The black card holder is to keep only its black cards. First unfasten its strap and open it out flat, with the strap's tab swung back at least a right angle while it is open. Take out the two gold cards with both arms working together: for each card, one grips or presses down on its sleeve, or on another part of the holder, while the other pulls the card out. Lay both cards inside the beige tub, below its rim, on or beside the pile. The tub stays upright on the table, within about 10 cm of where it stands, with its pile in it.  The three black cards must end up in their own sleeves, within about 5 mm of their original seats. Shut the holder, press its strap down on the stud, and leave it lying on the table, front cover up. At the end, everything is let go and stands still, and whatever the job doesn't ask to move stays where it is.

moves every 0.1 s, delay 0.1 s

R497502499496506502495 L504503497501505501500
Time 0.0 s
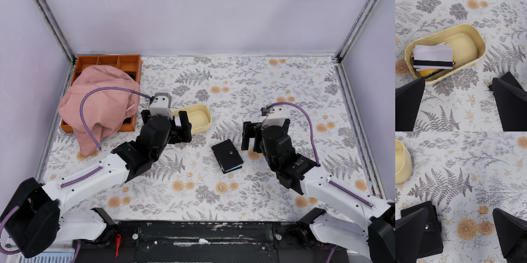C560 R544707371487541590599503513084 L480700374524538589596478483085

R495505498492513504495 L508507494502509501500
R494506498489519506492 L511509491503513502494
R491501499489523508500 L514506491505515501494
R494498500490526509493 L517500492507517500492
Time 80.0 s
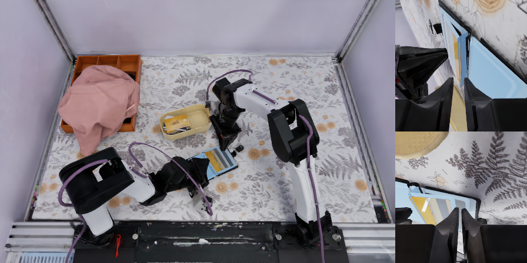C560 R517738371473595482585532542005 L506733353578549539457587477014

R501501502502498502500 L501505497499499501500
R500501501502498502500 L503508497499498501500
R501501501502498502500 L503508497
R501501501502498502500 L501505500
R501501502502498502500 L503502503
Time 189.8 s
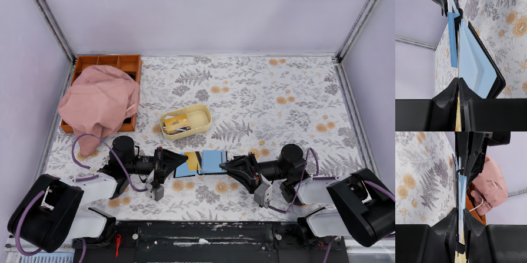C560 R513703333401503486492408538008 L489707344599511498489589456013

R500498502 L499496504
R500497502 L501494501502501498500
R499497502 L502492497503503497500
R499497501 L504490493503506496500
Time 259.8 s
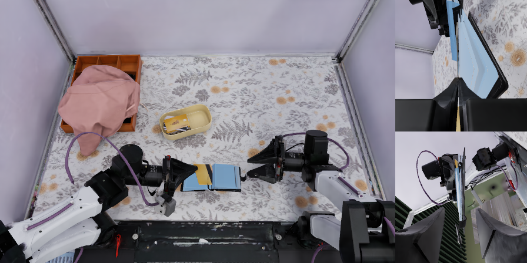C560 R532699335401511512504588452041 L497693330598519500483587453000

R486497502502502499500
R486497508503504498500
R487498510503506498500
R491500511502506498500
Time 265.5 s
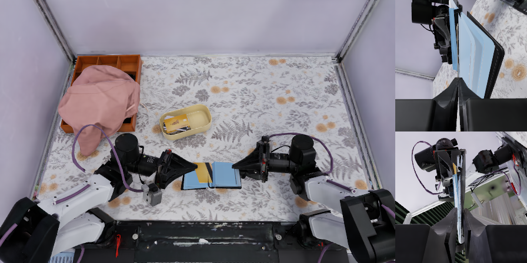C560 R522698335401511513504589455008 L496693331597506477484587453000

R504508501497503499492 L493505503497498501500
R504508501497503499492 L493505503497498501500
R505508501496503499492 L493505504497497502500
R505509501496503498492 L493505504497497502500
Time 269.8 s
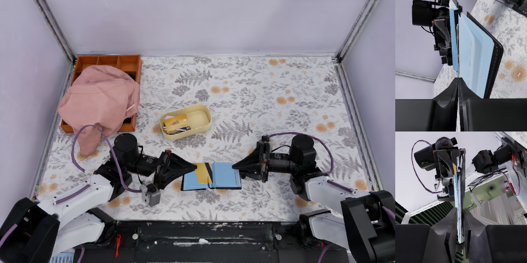C560 R522698335401511513504590456008 L496692330597505476484587453000

R509513504493504498492 L490509509495493503500
R509513503493505498492 L490509509495493503500
R509513503493505498492 L490509509495493503500
R509513503493504498492 L490509509495493503500
R507511503494504499492 L492508507495495503500
R505510502495503499492 L494507505496496502500
R505509502495503499492 L494506505496496502500
R503508501495502499492 L496505504497497502500
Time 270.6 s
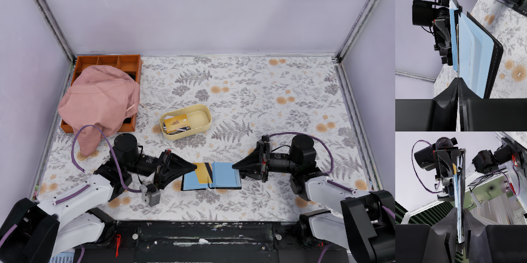C560 R522698335401511514504590456008 L496692330597505476484587453000

R501506500496501499492 L498504502497498502500
R500506500496501499492 L500503501498499502500
R499505499496501499492 L501503500
R500505500496501499492 L500503500
R500505501496501499492 L500503500
R500505501496501499492 L500503501
R500505501496501499492 L500503501
R500505501496501499492 L500503501
R500505501496501499492 L500503502
R501504501497501499492 L500503502
R501504501497501499492 L500502502
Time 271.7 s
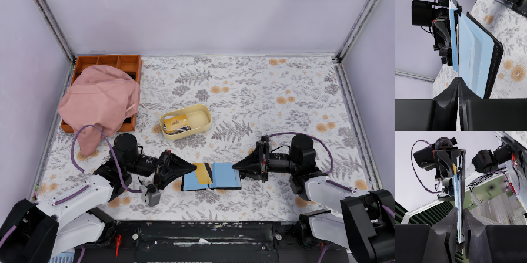C560 R522698335401511513504590456008 L496692330597505476483587453000

R501503501 L500501503
R501502501 L500501503
L500500503
L501500502
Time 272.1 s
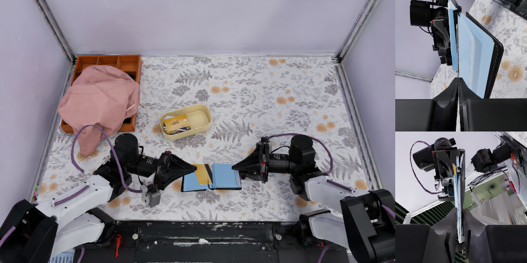C560 R522699335401512512505588454008 L496693330597506476482586452000

L501499502
L501499502
L500499503
L500499503
L500499502
L501499502
L501499502
L501498502
L500498502
L500498501
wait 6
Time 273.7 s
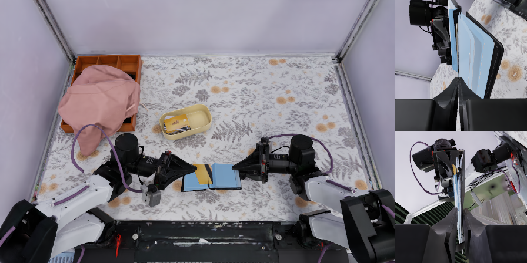C560 R522699335402512513505588453008 L496693330597507476482585451000

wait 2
R499498500500498498492 L501499499501502501500
R499497499499496496492 L502498498502503503500
R498495499499495494492 L503497498502504504500
R496495497499494494492 L503497496503506505500
R495497493498492494492 L503499493503507506500
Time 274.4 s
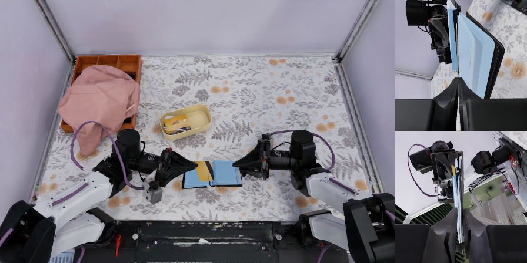C560 R522697337402514513507589454009 L496691332597509477480586452000

R493498491498491494492 L504500491503509506500
R493496490498490494491 L505499489504510505500
R492495489498490494491 L506499489504511504500
R492496488498491495490 L507500488504511503500
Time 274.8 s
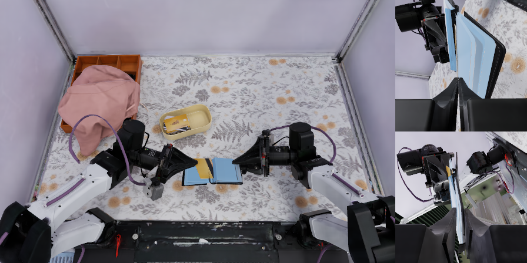C560 R522696338403520510514588454011 L497690333596516475474585455001

R491496488498491496490 L508501487504511501500
R491496488498492498490 L507502486503510500500
R491496489498493499490 L507502486503509499500
R491495489498493500490 L507502486502509498500
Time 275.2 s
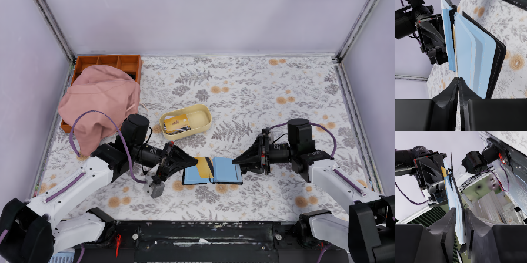C560 R522696338403525507519587454012 L497689333594520473469585457002

R491495489499493500490 L507501487502508497500
R491494490499494501490 L507500487502508497500
R491494490499494501490 L507500487502508497500
R491494490499494501490 L507499487502508497500
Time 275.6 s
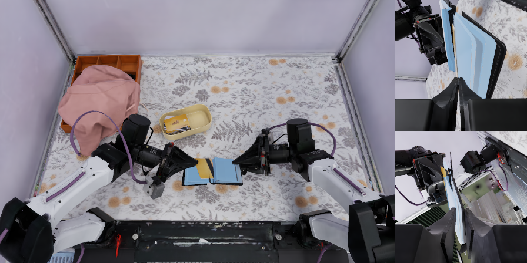C560 R522697337404525507520587454012 L497690333594521473468585457002

R491494490499494501490 L507499488502508497500
R491493490499494501490 L507499488502508497500
R491493490499494501490 L507499488502508497500
R491493490499494501490 L507499488502508497500
R491493490499494501490 L507499488502508497500
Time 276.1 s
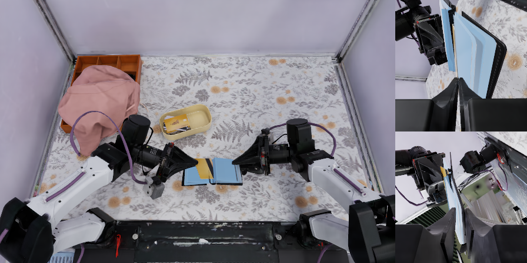C560 R522697337404526507520587454012 L497690333594521473468584457002

R491493490499494501490 L507499488502508497500
R491493490499494501490 L507499488502508497500
R492493491499494501490 L507498488502508496500
R492493491499494501490 L507498488502508496500
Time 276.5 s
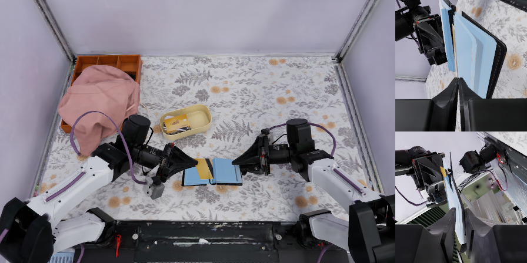C560 R522697337404526506520586454012 L497690333594522472468584457002

R492492491499494502490 L507498488502508496500
R493496490499497504490 L505501488500505495500
R494498490499499505490 L504504487498503494500
R494499490499499506490 L503504487498502493500
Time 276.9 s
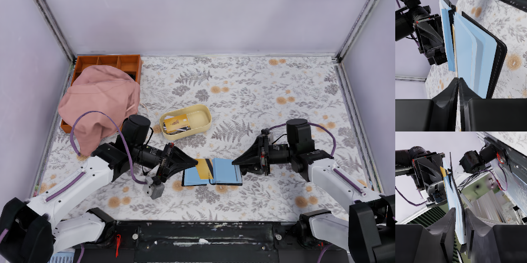C560 R522697337404526507520586453012 L497690333594521473468584456002

R495498491500500507490 L501504488498501492500
R497497495501502508490 L499503490498500491500
R497496495501502507490 L499504490498501492500
R498496495501502508490 L498504490498500491500
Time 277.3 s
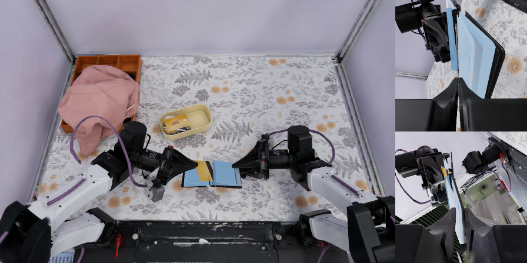C560 R522700336403521510514586452012 L497692332596516476474585453000

R498496496502503509490 L498502491499499490500
R498495496502502508490 L498502491500499491500
R498495495502500506490 L498500492500500493500
R498493496502499504491 L498497493501501495500
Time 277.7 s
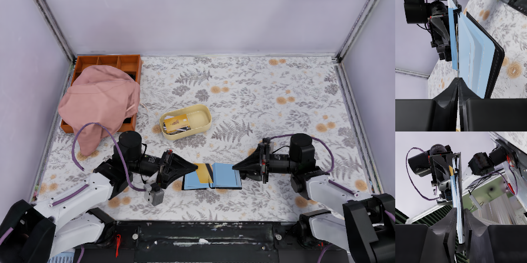C560 R522700335402515514507587451009 L497694331597509478481585451000

R497494496501498503491 L498498493501502496500
R497497495501498502519 L498500493501502497500
R498499494500497502520 L498501492501502498500
R498500494500497501518 L498502493501503498500
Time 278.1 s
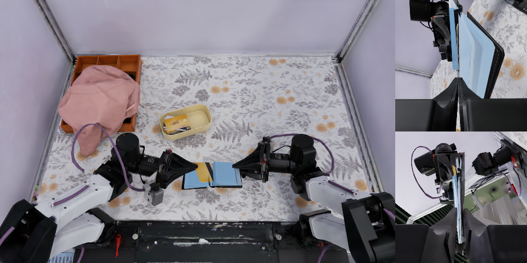C560 R522699335402513515505588452026 L497692331598506479484587452000

R499498496 L498505493
R499497497 L499505494498502500500
R500497498 L499505495498502501500
R500498498 L499506497497501502500
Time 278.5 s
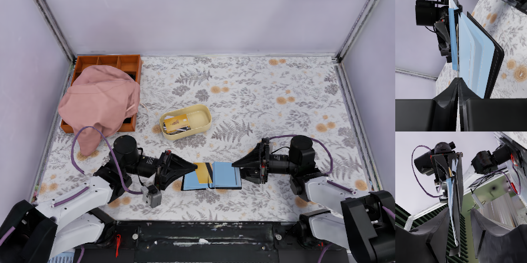C560 R522699335402513514505588452028 L496692330597505478485588454000

R500498499 L500506498497501502500
R500498499 L500507500497500502500
R500498499 L500507501497499502500
R500498499 L500507501497499502500
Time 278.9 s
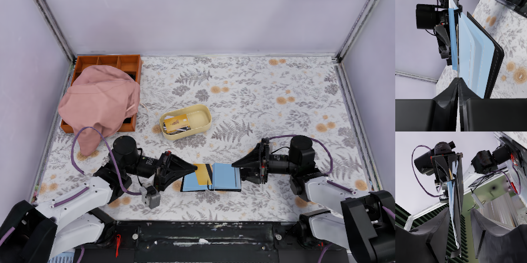C560 R522699335402513514505588452028 L496691329597504476485588455000

R500498499 L500507501497499502500
R500498499 L500506501497499502500
R500498499 L500506501497499502500
L500506501497499502500
L500504501
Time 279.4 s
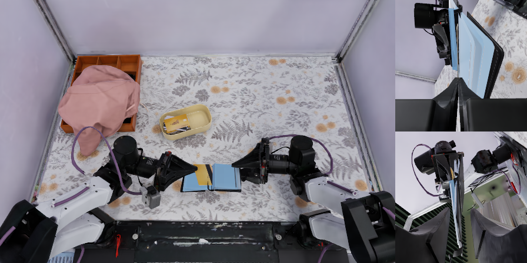C560 R522699334402512513505588452028 L496692329597505476484587453000

L500503501
hold
hold
hold
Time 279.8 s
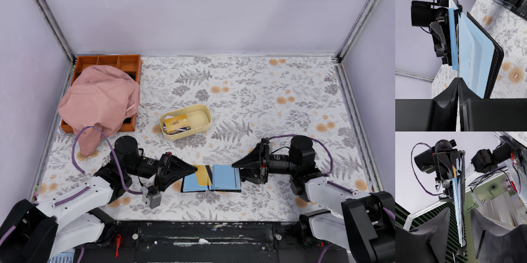C560 R522699334402512513505588452028 L496693329597505476484586452000

hold
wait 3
R496499502
R492498503
R489498504
